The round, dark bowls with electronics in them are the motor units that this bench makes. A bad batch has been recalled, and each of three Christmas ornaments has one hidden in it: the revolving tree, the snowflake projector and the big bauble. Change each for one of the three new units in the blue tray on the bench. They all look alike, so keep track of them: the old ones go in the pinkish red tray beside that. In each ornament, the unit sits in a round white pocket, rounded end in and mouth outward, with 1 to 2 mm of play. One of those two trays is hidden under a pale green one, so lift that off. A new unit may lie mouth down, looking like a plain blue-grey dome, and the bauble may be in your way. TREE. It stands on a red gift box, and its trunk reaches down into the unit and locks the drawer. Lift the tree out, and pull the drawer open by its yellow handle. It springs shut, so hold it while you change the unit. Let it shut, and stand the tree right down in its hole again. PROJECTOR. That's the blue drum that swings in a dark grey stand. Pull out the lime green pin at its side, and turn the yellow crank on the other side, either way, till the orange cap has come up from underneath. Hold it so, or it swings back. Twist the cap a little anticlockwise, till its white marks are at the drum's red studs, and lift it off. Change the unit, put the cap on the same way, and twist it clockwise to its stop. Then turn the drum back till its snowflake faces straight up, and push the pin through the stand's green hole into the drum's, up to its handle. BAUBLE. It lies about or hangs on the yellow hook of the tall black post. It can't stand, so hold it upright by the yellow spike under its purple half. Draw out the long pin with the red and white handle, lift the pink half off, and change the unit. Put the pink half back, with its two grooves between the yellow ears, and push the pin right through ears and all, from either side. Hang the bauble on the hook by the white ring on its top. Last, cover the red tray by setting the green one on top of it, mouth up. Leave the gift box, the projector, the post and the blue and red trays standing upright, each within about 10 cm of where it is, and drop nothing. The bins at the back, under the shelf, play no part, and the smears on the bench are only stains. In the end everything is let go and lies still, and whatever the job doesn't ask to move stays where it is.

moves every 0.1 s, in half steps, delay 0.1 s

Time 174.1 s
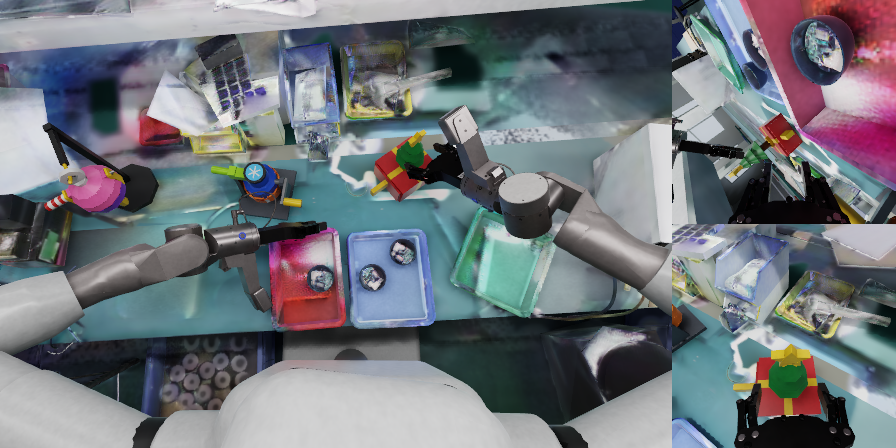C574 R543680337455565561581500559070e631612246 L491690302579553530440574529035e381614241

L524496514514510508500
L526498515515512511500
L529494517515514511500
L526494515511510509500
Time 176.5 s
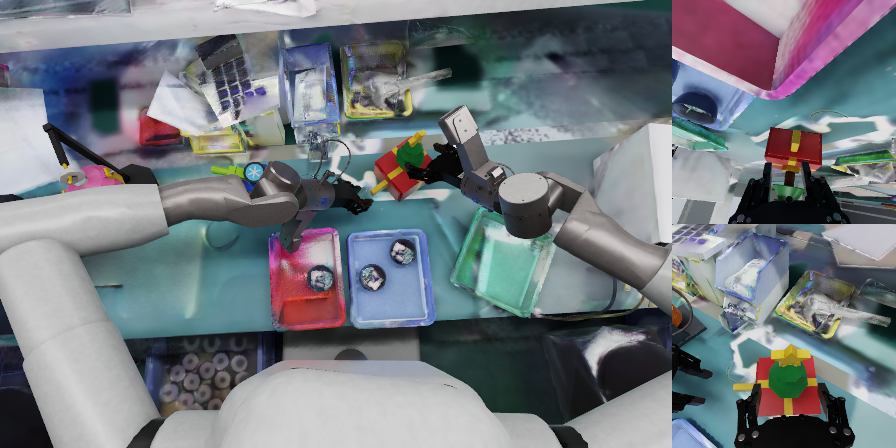C574 R543680337455565561581500559070e631612246 L515695320556579527440516578035e408611276

L511502513506504510500
L511502513504504509500
L508498509504504505500
L506500506502502504500
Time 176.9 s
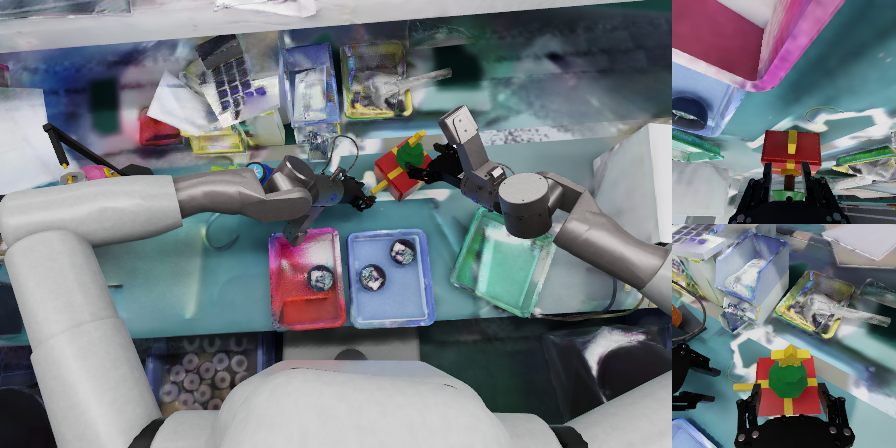C574 R543680337455565561581500559070e631612246 L516696322551581528441510580035e413610279

L506504506501500505500
L508504507501500505500
L507502508501500505500
L505502507
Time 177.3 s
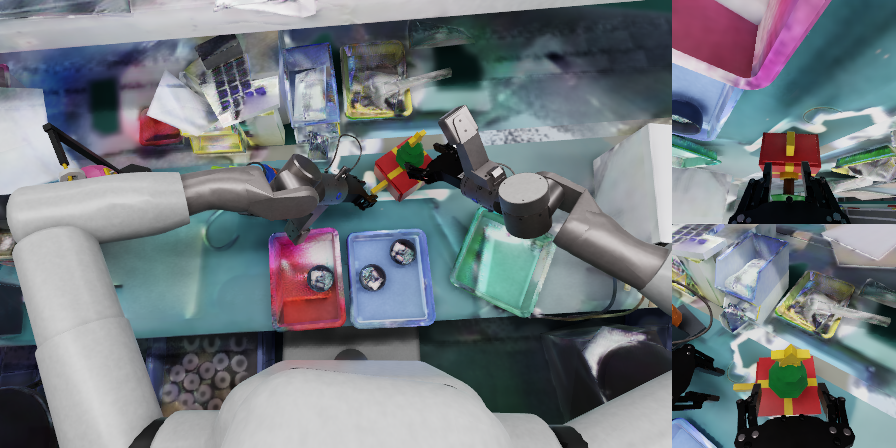C574 R543680337455565561581500559070e631612246 L517697323548583528440507580035e416610280

L506502506502502504500
L506502506501502505500
L506502506
L505500507502500504500
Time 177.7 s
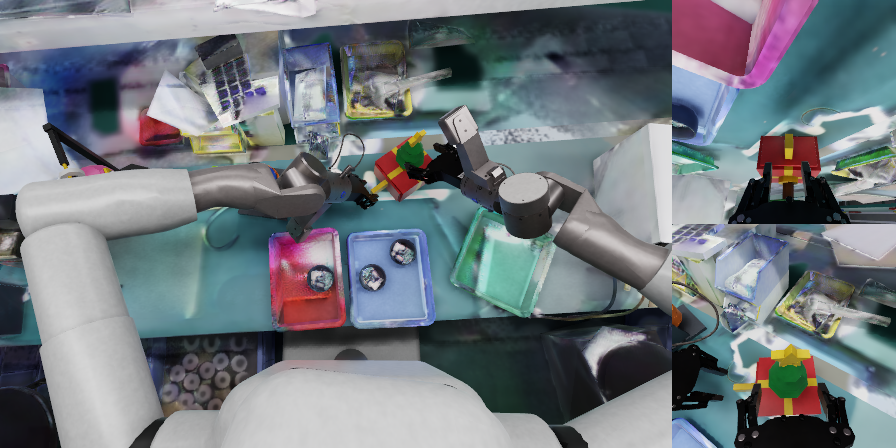C574 R543680337455565561581500559070e631612246 L518698324545585528441505580035e418609281

L504500505
L507502504501500503500
L506502506500500504500
L506502506
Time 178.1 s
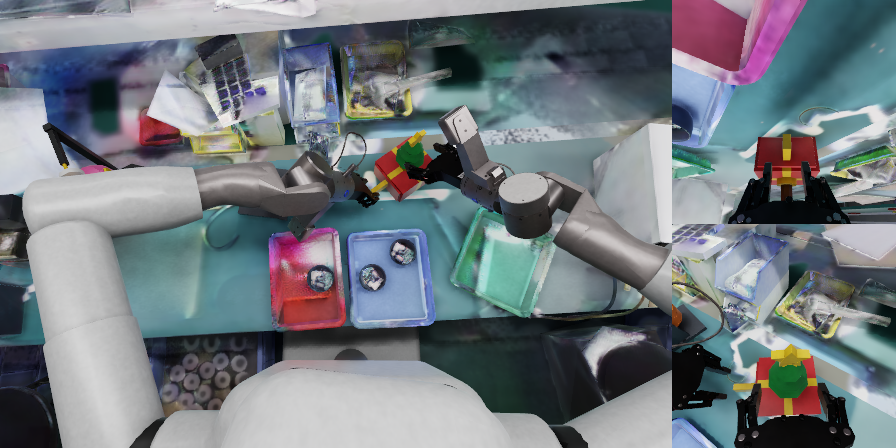C574 R543680337455565561581500559070e631612246 L518699325543585529440503580035e420609282

L506500506502500504500
L504502505
L506500501
hold
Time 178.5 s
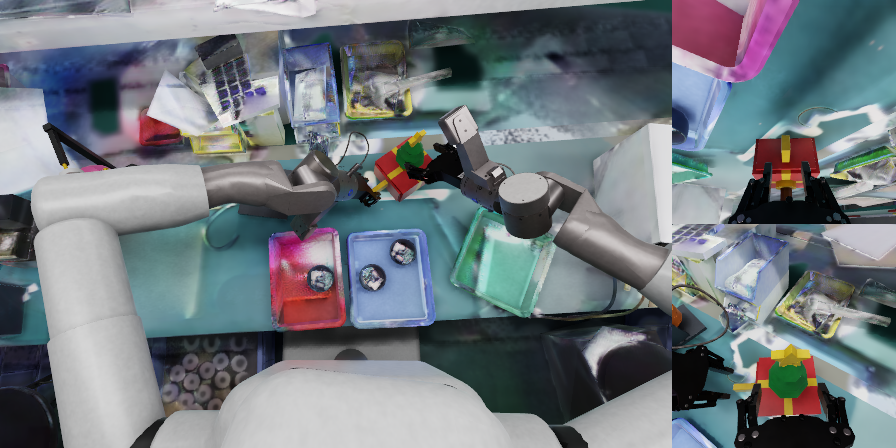C574 R543680337455565561581500559070e631612246 L519700326541586530440501580035e422609283

hold
hold
R497504505500496500500 L506504501
R494508510 L510510503
R493510512500496500500 L511514504
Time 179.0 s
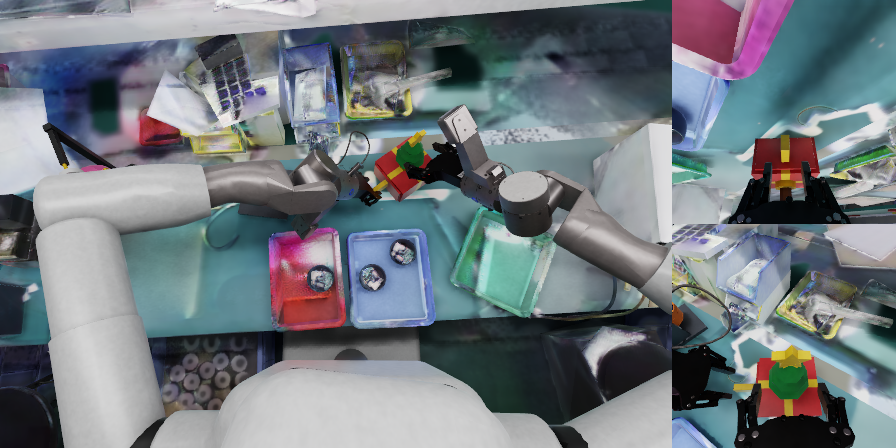C574 R543680337454565561580500560070e630612247 L519700327541586530440501580035e423610283

R492510507 L508512502
R493510508 L508510502
R493510508 L508512502
R496508507 L506512501
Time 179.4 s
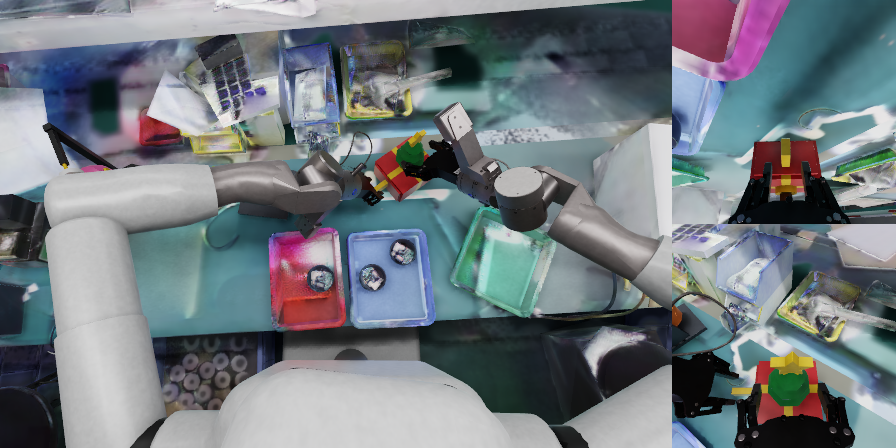C574 R541682339453565560579500561070e629612249 L520702327541586530440501580035e424611284

R496508507 L506510501
R494508506 L506510501
R495508504 L506508501
R497506505 L503508502
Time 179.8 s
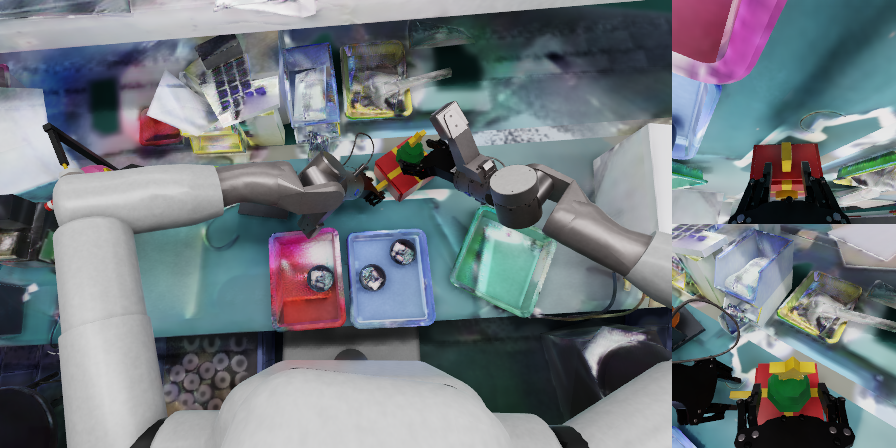C574 R540683340453565560579500561070e628613251 L522704328541586530440501580035e426612284

R497506505 L503506502
R495506504 L504506500
R496506502 L504506500
R498506503 L506508501
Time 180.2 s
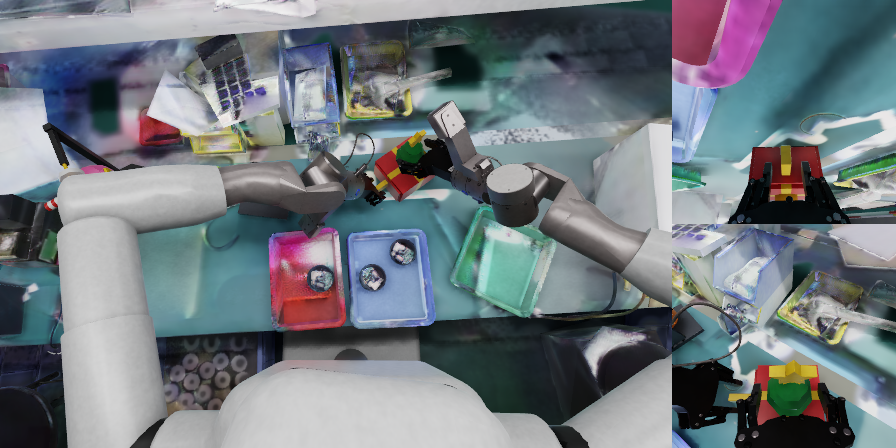C574 R539685341453565560579500561070e627614252 L522706329541586530440501580035e427613285

R498506503 L504508500
R497506505 L504506500
R495504504 L504506500
R496504502 L506506501
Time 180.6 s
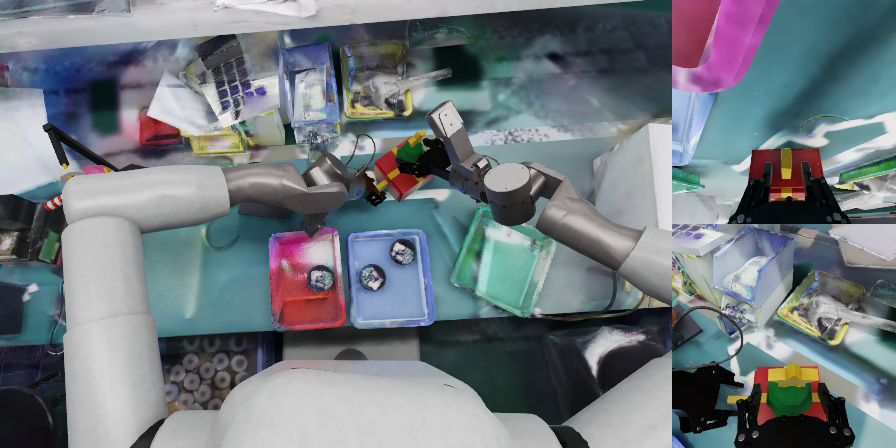C574 R539685342453565560579500561070e627614253 L523707329541586530440501580035e428614285

R498506503 L504506500
R498506503 L504506500
R499504502500498500460 L503504499499502502465
R499502502500498500460 L503502499499502502465
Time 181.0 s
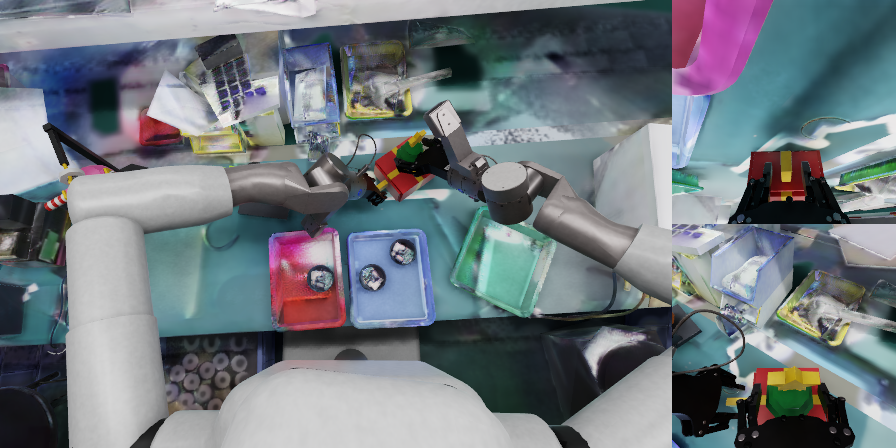C574 R538686343453565560579500561064e626614254 L523708329541586530440501580029e429614285

R500500500500500500460 L502500501500500500478
R500500500500500500460 L502498501501500498489
R500500500500500500460 L502498501501500498489
R500500500500500500460 L502498501501500498489
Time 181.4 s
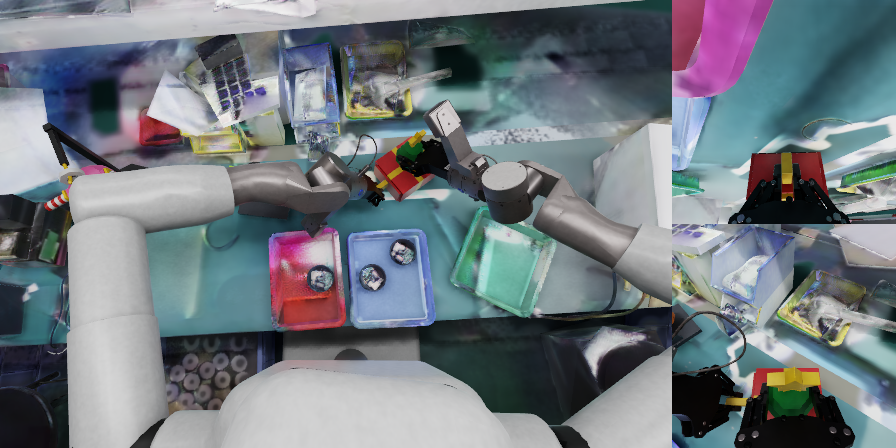C574 R538686343453565560579500562050e626614254 L523709329540587529440501580012e429614285

hold
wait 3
R500478500
R500456500
R499440502
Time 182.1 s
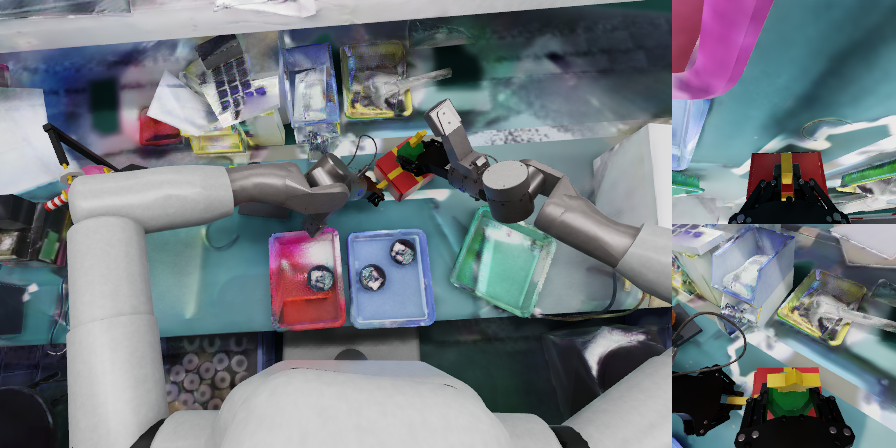C574 R539685343453566559579501562050e626614254 L523709329541587529440501580012e429614285

R498438503
R498460503
R498482503
hold
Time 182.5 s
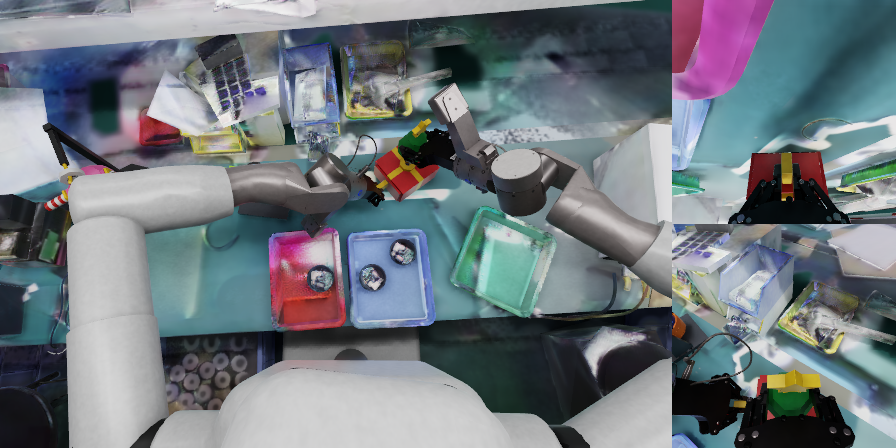C574 R538676343453565560579500562050e628611252 L523709329541587529440501580012e429614285

hold
L502502501
L502508501
L492506493
L483506485
L473506479
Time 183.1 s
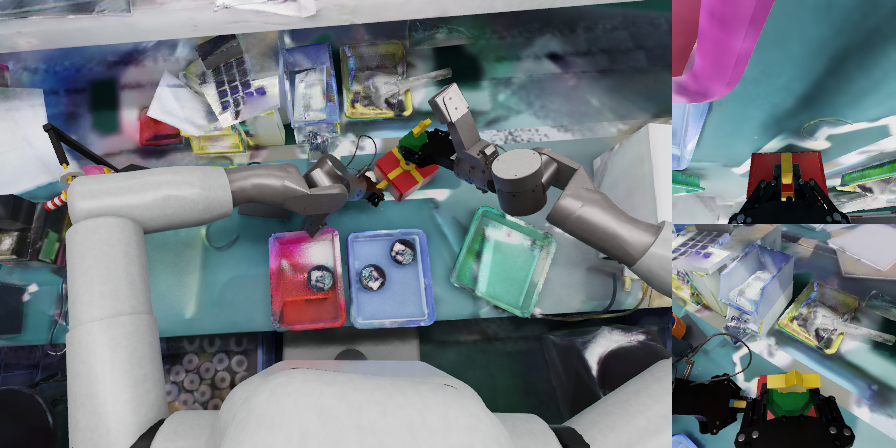C574 R538676343453565560579500562050e628611252 L523709329542586530440501580012e428614285

L468506475
L466508475
L467508476
L466508475497500505490
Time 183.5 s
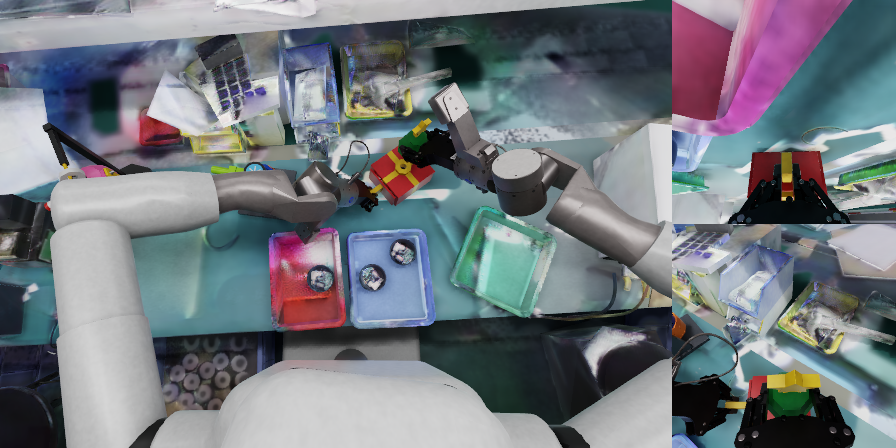C574 R538676343453565560579500562050e628611252 L519708326543585531440501580012e423614283

L464510474497500505490
L464510474
L466510475
L467510476497500505490
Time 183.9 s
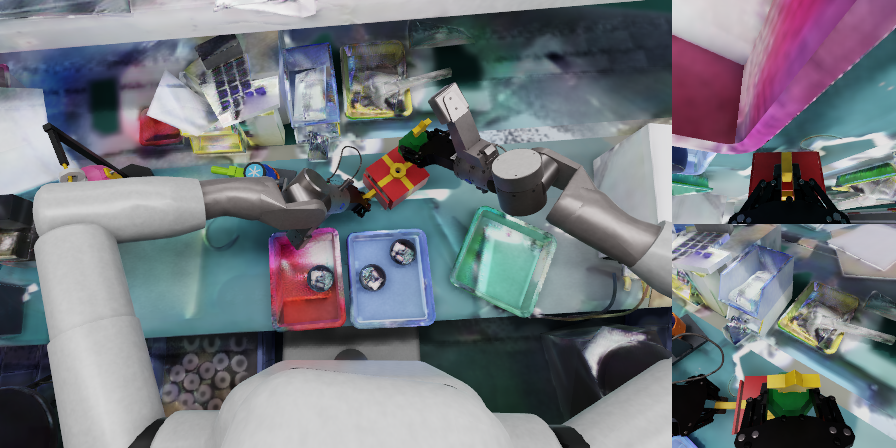C574 R538676343453565560579500562050e628611252 L515708323542585531440501580012e419613282

L469510477497500505490
L470510480
L472512481
L473512482
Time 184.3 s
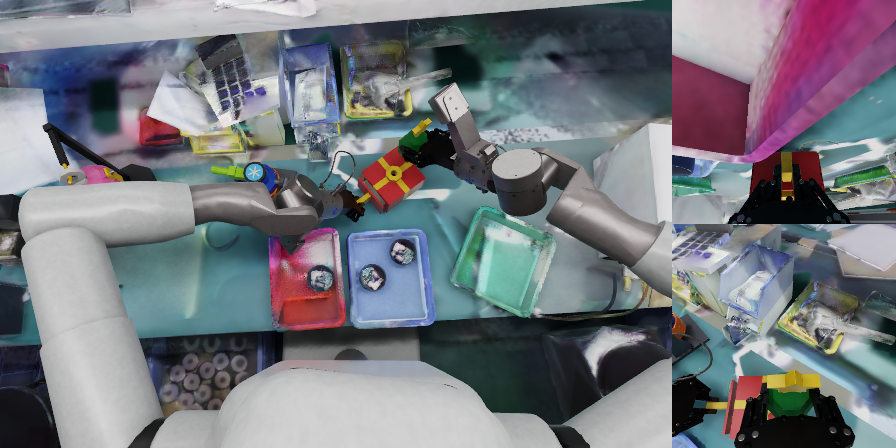C574 R538676343453565560579500562050e628611252 L512708320542585531440501580012e415612280

L473512482
L473512482497500505490
L475512483497500505490
L475512483497500505490
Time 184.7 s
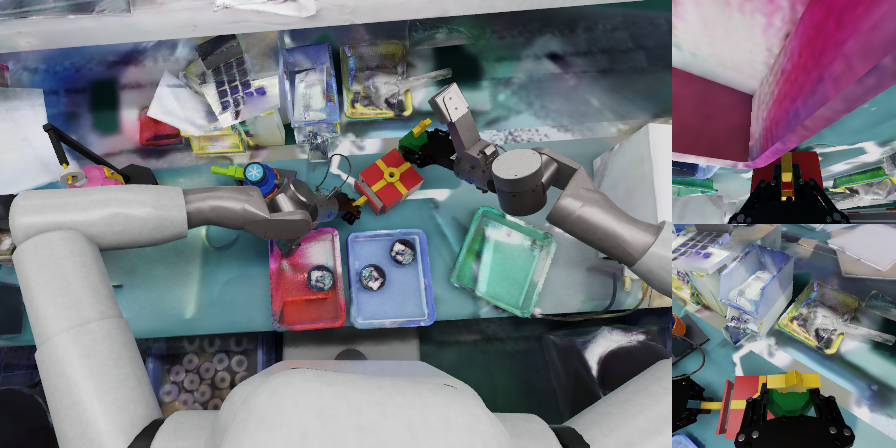C574 R538676343453565560579500562050e628611252 L510708318543585531440501580012e413612279

L477512484497500505490
L479512485497500505490
L479512485497500505490
L479512485497502505490
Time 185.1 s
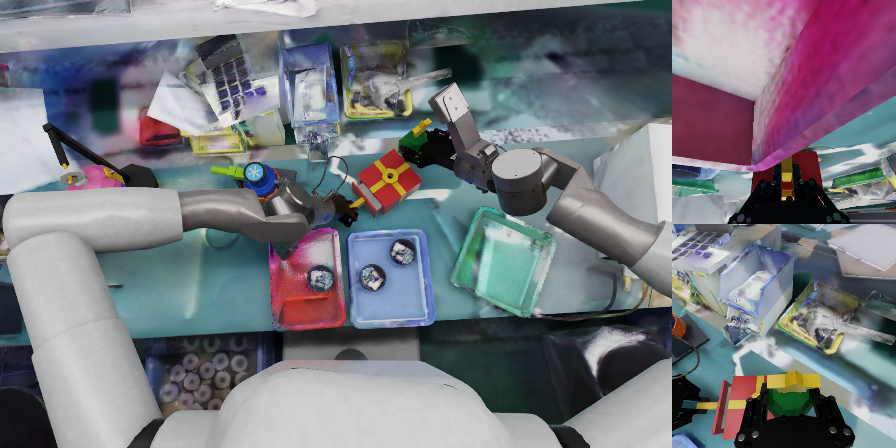C574 R538676343453565560579500562050e628611252 L508708317543585531440501580012e412612278

L478512487497502505490
L479512485497500505490
L477512484497500505490
L479512485497500505490
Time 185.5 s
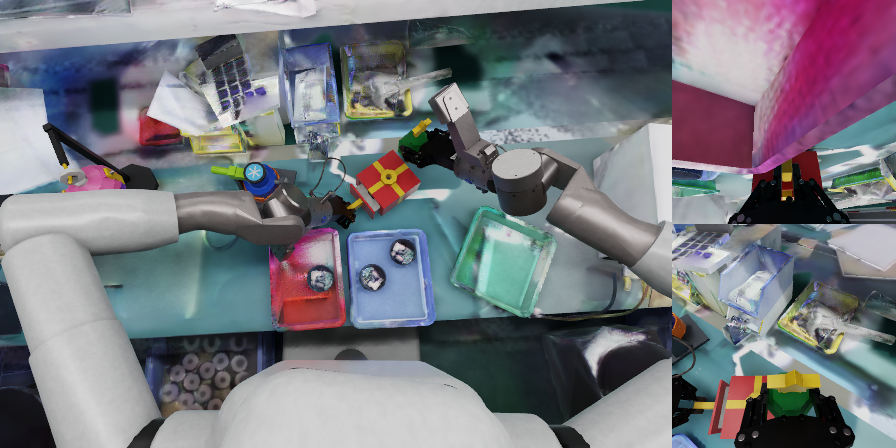C574 R538676343453565560579500562050e628611252 L507708316543585531440501580012e411611277

L479512485496500507490
L479512485496500507490
L477512484497500505490
L479512485
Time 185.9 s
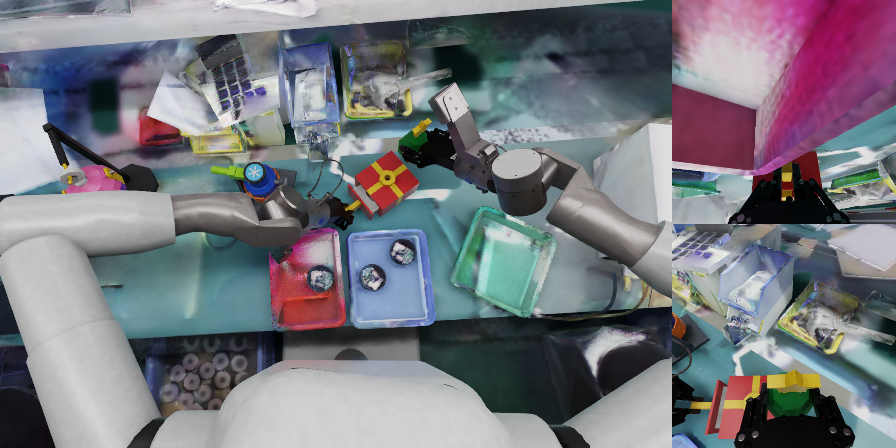C574 R538676343453565560579500562050e628611252 L505708315542585531440501580012e410611277

L484512488497500505490
L485512489497500505490
L485512489497500505490
L484512491497500505490
L484512491497500505490
L485512489497500505490
L485512489497500505490
L484512491497500505490
R500498500 L488512493497500505490
R500496500 L491512495495500504490
R500494500 L493512496495500504490
